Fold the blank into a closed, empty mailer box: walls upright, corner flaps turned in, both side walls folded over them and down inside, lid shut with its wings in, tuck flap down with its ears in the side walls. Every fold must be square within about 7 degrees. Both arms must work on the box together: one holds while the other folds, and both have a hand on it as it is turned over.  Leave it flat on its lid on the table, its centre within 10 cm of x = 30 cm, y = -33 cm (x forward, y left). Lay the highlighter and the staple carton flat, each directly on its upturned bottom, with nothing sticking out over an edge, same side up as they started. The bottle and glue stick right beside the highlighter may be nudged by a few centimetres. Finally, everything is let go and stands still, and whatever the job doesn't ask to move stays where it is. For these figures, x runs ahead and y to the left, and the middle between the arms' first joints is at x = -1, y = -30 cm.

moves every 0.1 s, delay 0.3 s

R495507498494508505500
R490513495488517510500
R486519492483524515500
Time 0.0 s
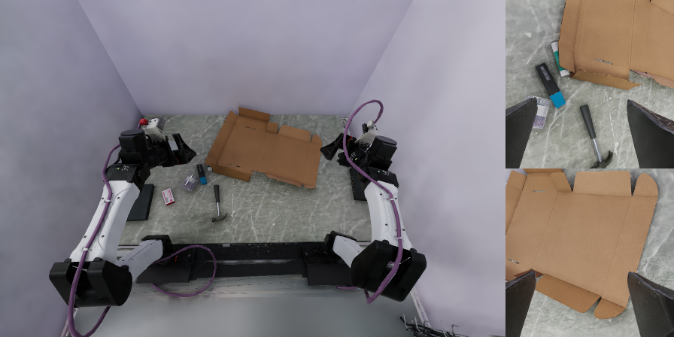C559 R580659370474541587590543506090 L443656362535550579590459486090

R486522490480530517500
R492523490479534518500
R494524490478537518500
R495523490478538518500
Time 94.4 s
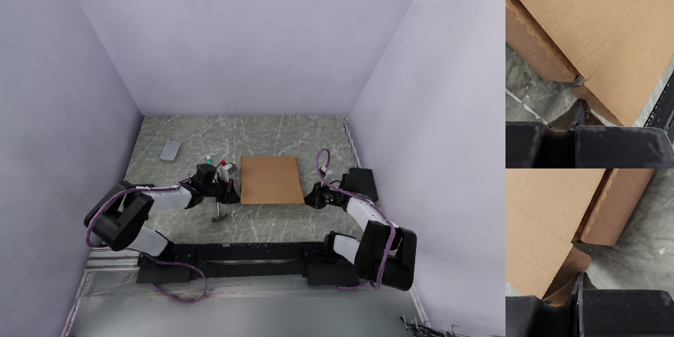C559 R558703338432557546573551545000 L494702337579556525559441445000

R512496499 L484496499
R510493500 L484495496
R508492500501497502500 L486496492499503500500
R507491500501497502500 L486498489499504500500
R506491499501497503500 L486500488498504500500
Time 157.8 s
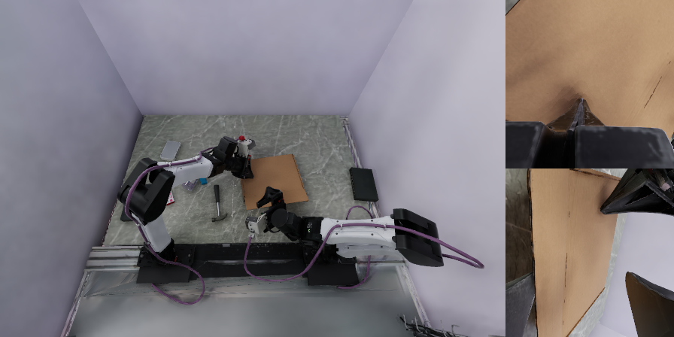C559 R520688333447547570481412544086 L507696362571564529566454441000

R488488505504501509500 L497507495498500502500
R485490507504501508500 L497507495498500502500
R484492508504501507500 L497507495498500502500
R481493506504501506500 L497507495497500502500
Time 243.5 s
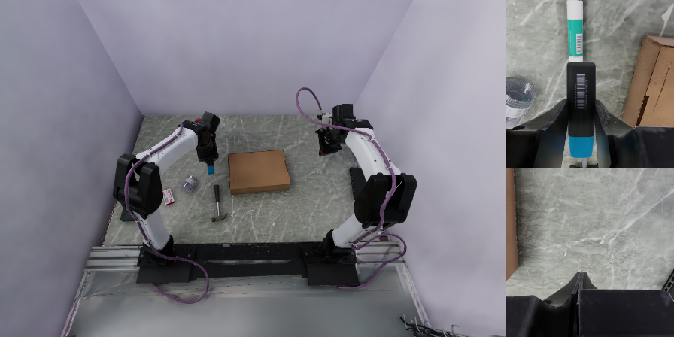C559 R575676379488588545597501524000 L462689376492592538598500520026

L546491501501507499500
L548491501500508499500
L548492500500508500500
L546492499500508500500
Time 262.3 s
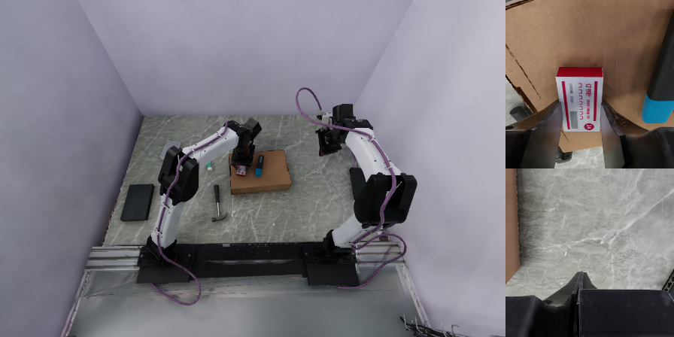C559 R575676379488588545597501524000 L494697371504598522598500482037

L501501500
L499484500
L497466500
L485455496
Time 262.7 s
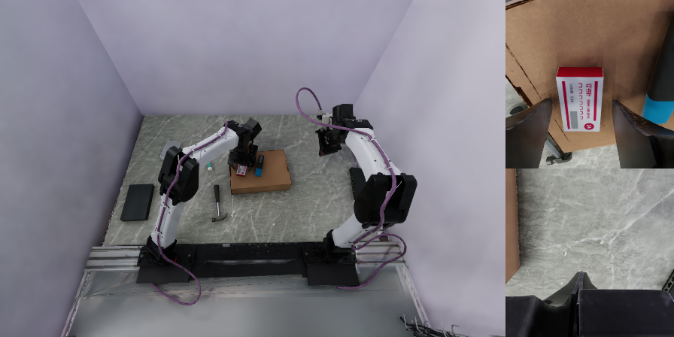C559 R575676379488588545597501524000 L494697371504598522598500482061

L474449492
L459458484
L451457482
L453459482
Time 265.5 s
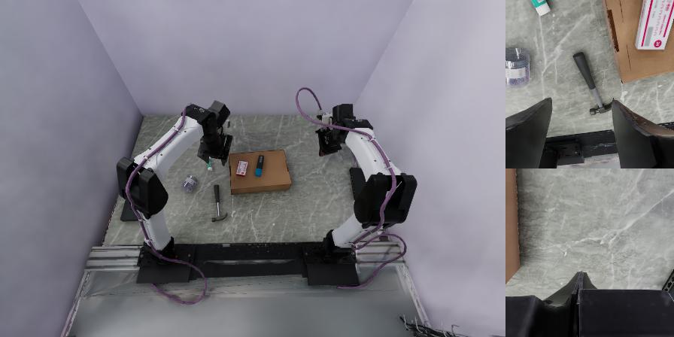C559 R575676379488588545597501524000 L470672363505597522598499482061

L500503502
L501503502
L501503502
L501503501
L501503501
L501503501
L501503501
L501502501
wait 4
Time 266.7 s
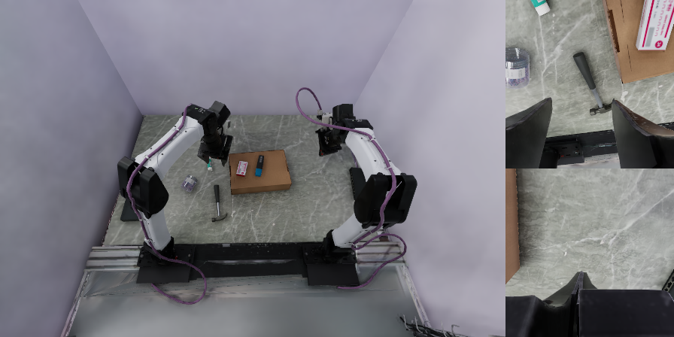C559 R575676379488588545597501524000 L470673363504598521598500482061

R500500500501500500540
R500500500500500500540
R500500500500500500540
R500500500500500500523
R500500500500500500518
R500500500500500500510
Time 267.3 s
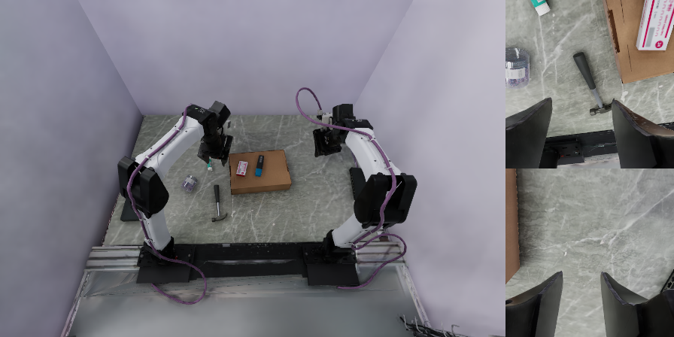C559 R575676379488588545597501524042 L470673363504598521598500482061

hold
hold
hold
hold
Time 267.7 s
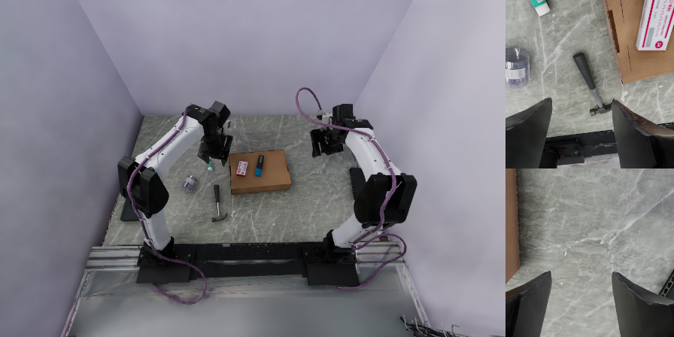C559 R575676379488588545597501524060 L470673363504598521598500482061

hold
hold
hold
hold
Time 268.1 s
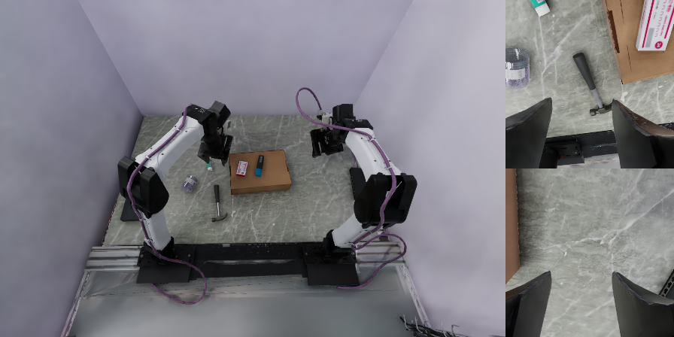C559 R575676379488588545597501524060 L470673363504598521598500482061

hold
hold
hold
hold
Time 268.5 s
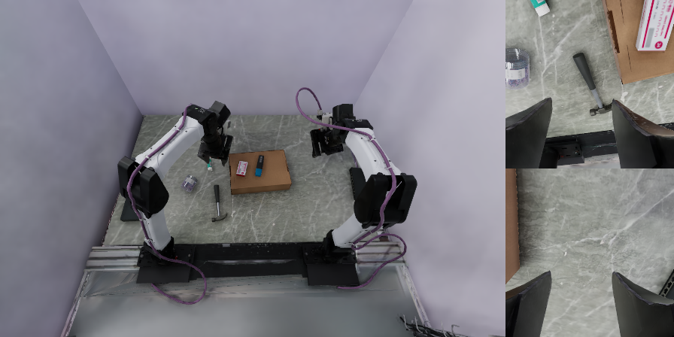C559 R575676379488588545597501524060 L470673363504598521598500482061

hold
hold
hold
hold
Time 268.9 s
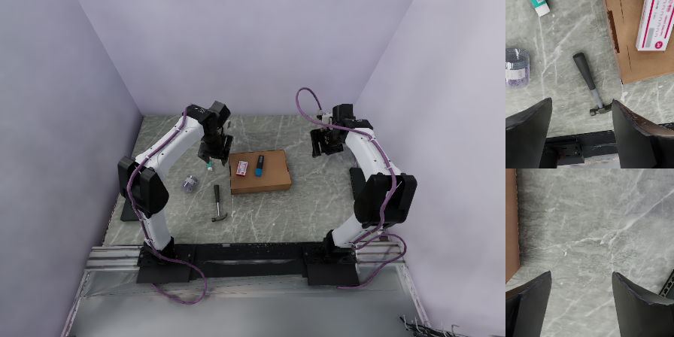C559 R575676379488588545597501524060 L470673363504598521598500482061

done
